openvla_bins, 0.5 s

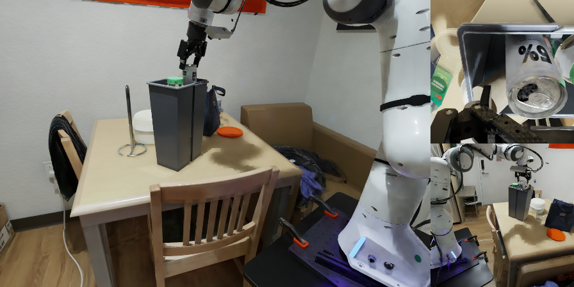R -104 -296 913, -29 80 52, -48 35 -80, 88. Camera 525, 5 -91 -42

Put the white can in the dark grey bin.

136 79 102 128 128 128 255
